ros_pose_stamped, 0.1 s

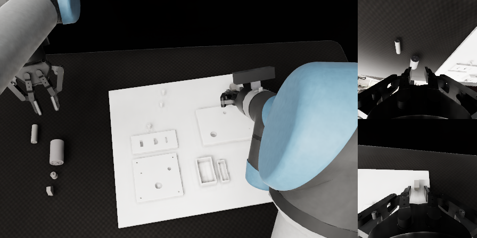R 655 -170 33, 69 14 -71, 20 -98 0, 31. L 577 309 104, -60 -19 -78, 32 -95 -1, 31. Camera 153 -8 760, 50 0 -87, -1 -100 0
right_pose: {position: {x: 0.6546, y: -0.1703, z: 0.0327}, orientation: {x: -0.919, y: -0.092, z: -0.381, w: 0.039}}
right_gripper: {position: 0.0314}
left_pose: {position: {x: 0.5772, y: 0.3086, z: 0.1039}, orientation: {x: 0.930, y: 0.152, z: -0.331, w: 0.050}}
left_gripper: {position: 0.0306}

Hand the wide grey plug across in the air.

right_pose: {position: {x: 0.6536, y: -0.1684, z: 0.0323}, orientation: {x: -0.919, y: -0.091, z: -0.381, w: 0.039}}
right_gripper: {position: 0.0319}
left_pose: {position: {x: 0.5771, y: 0.3086, z: 0.1038}, orientation: {x: 0.930, y: 0.152, z: -0.331, w: 0.050}}
left_gripper: {position: 0.0305}
